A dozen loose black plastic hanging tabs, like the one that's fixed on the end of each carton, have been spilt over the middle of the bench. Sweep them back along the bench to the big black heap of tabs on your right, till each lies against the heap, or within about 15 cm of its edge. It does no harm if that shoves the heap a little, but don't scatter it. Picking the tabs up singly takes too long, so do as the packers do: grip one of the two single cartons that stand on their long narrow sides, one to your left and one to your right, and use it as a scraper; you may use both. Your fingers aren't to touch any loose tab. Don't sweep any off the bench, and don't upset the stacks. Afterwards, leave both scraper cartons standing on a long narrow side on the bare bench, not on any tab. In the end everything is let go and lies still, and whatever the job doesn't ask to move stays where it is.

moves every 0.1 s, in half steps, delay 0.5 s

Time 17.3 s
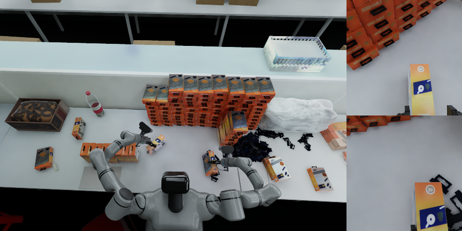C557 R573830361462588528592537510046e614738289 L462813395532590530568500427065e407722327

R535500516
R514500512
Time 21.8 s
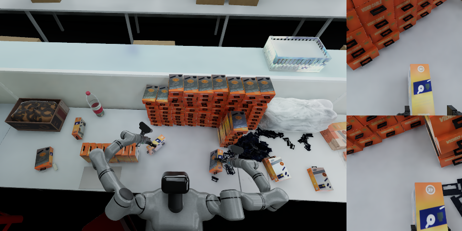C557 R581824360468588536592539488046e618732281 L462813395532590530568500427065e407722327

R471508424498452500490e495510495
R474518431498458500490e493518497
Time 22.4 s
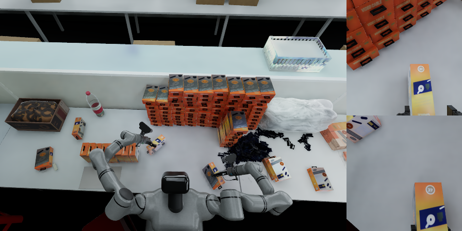C557 R572824335453588511582538543046e619730278 L462813395532590530568500427065e407722327

R535502529500506500490
R563502548502512498490
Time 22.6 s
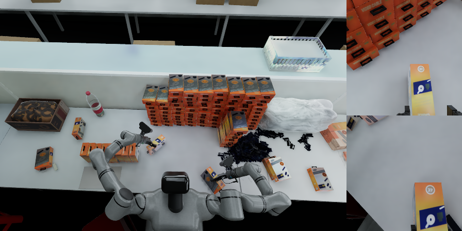C557 R570826329452588504575539553046e618732278 L462813395532590530568500427065e407722327

R581502558503518495490
R500500500500500500490
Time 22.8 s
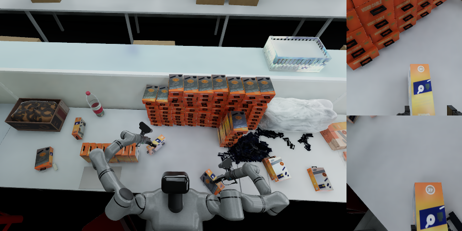C557 R570830328452588502574539555046e617734278 L462813395532590530568500427065e407722327

R500500500500500500490
R500502486495498505490
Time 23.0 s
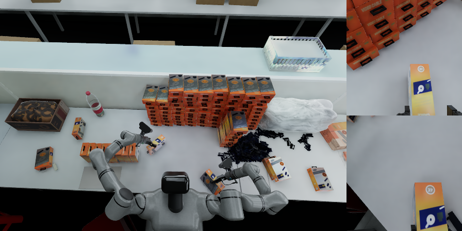C557 R571830328451587502574540555046e617735279 L462813395532590530568500427065e407722327

R524504512500506498490
R503500504
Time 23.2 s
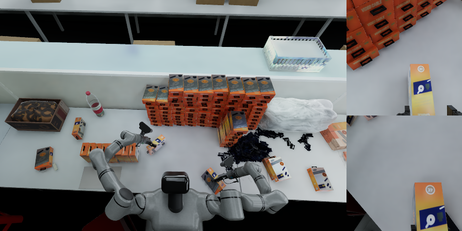C557 R575830331451587503575540552046e617734280 L462813395532590530568500427065e407722327

hold
hold
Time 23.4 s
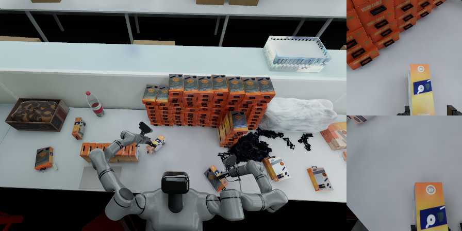C557 R576830332452587504576539552046e617734281 L462813395532590530568500427065e407722327

hold
R519500517502504498490
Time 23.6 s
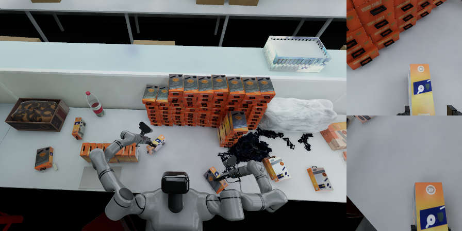C557 R577830332451587504576541551046e617735281 L462813395532590530568500427065e407722327

R535500531503506495490
R558500545503514495490
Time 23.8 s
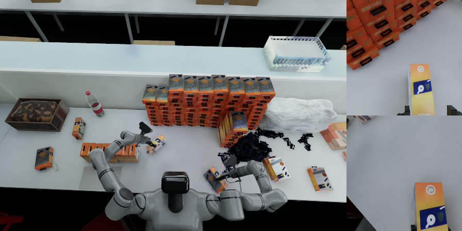C557 R577830332451587504576541551046e617735281 L462813395532590530568500427065e407722327

R575500550503520495490
R576498544501524496490
R571498535501526496490
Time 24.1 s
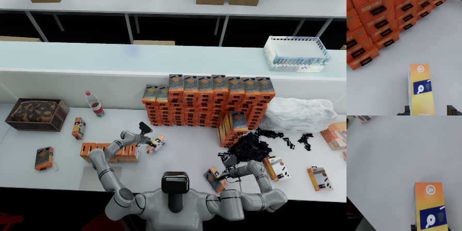C557 R578830332451587504576541551046e617735282 L462813395532590530568500427065e407722327

R565498528502526498490
R559498523500524500490
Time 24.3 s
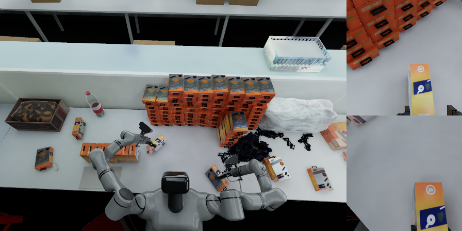C557 R582830336452587506578540548046e617735283 L462813395532590530568500427065e407722327

R548500518500520500490
R537498514502518500490
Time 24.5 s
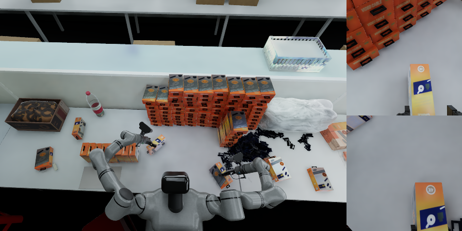C557 R588830340453588510581538544046e616734285 L462813395532590530568500427065e407722327

R517498507502510500490
R504500501
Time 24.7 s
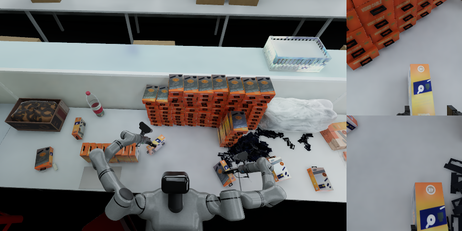C557 R596830344456588515586537534046e616734286 L462813395532590530568500427065e407722327

hold
hold
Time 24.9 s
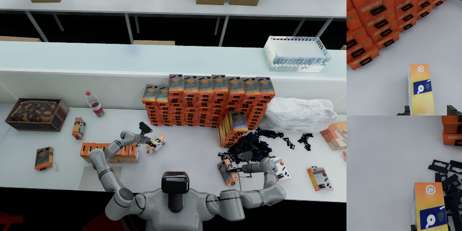C557 R603830346457588519589537527046e616734287 L462813395532590530568500427065e407722327

R489484496499500496490
R475468494501500492490
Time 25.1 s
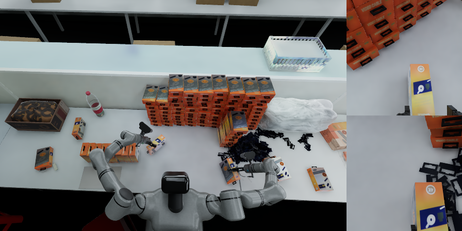C557 R605830347459588522590537523046e616734287 L462813395532590530568500427065e407722327

R455476485506498477490
R443492477508500462490
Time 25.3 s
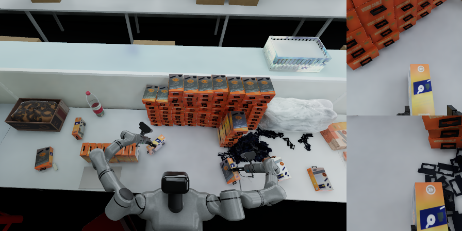C557 R606830347459588522590537522046e616734287 L462813395532590530568500427065e407722327

R433500473510496462490
R442500481512492462490
R456510489509492470490
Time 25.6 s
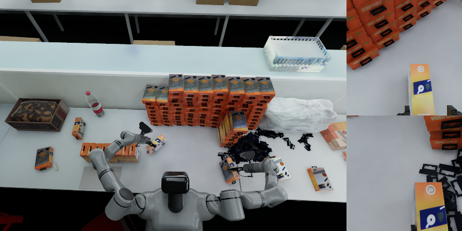C557 R603828348460589523591535521046e617732284 L462813395532590530568500427065e407722327

R465522498507492479490
R480524499503498491490
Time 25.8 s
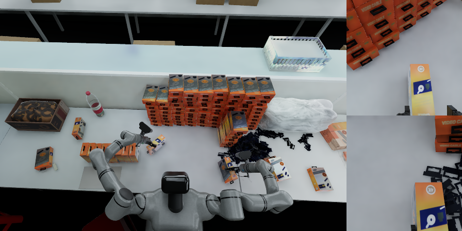C557 R598826346470592525595526520046e619728278 L462813395532590530568500427065e407722327

R486516500
R500508502500500500521
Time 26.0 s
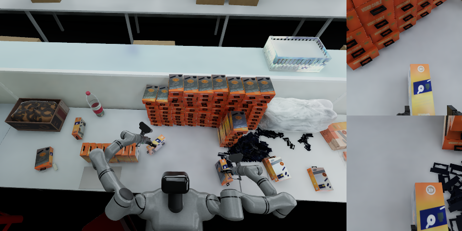C557 R591827343483595527597512520046e620726275 L462813395532590530568500427065e407722327

R500506498500500500521
R498502498500498500515e495508497
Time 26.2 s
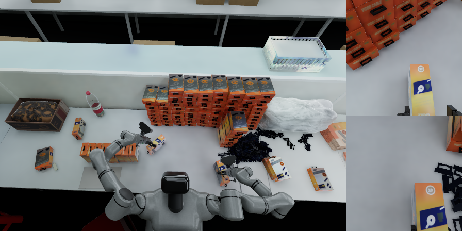C557 R587828342492595529598502522046e619729275 L462813395532590530568500427065e407722327

R497502496
hold
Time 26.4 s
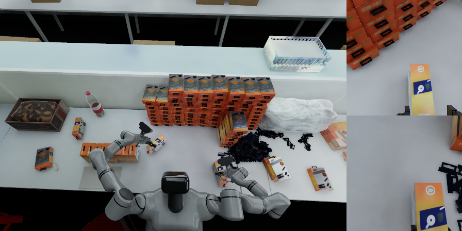C557 R585830342493595530597500523046e618732275 L462813395532590530568500427065e407722327

hold
hold
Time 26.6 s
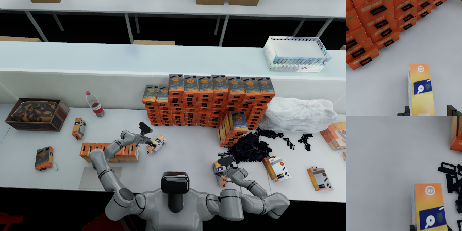C557 R585831342493595530597500523056e618733275 L462813395532590530568500427065e407722327

R501482492
R504462485
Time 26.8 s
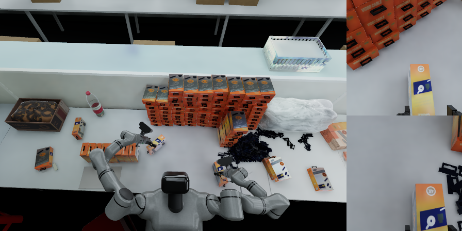C557 R585831343493595531597499524065e617733275 L462813395532590530568500427065e407722327

R511440482
R513428478
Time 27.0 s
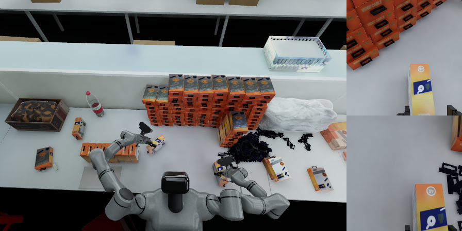C557 R585831342493595531597500523065e617733275 L462813395532590530568500427065e407722327

R513436480
R513448482
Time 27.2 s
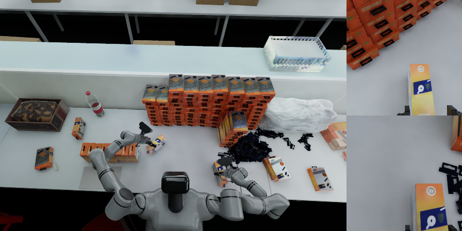C557 R584830342493595530597500523065e617733274 L462813395532590530568500427065e407722327

R508472488
R505492495
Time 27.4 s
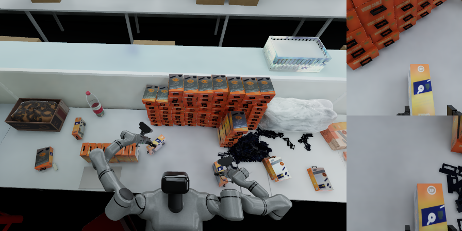C557 R584825340492595530597501523065e619730273 L462813395532590530568500427065e407722327

hold
hold
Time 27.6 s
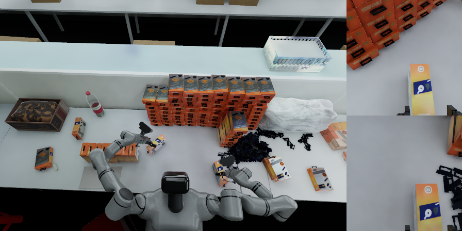C557 R585818338492595531597501523065e621724272 L462813395532590530568500427065e407722327

hold
hold
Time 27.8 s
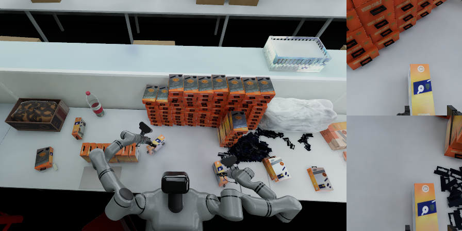C557 R585814337492595530597500523065e622720270 L462813395532590530568500427065e407722327

hold
hold
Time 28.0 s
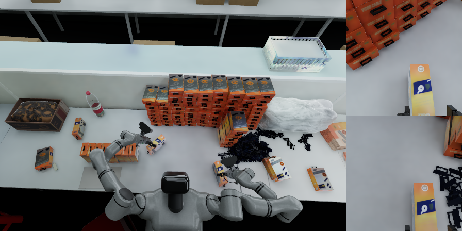C557 R586813336493595530597500523065e622719270 L462813395532590530568500427065e407722327

hold
hold
